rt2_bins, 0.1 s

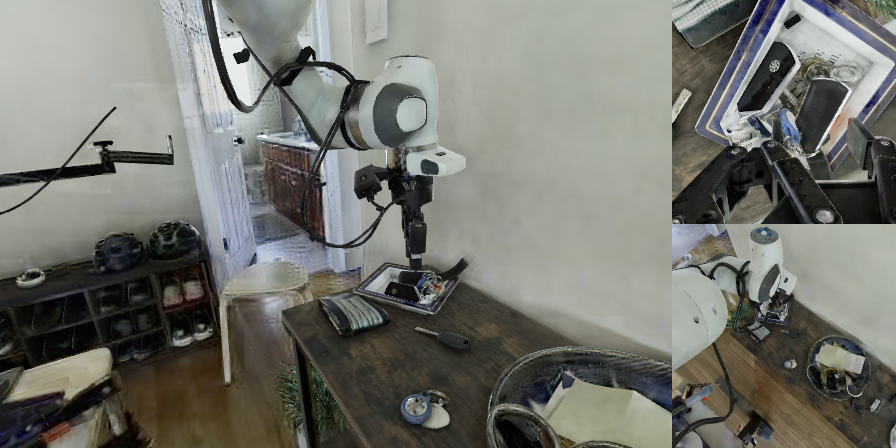R 681 141 78, 2 0 -100, 49 87 1, 50. Camera 299 -362 370, 39 86 -33, 90 -44 -7

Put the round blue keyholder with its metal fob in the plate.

0 121 118 129 128 128 129 110
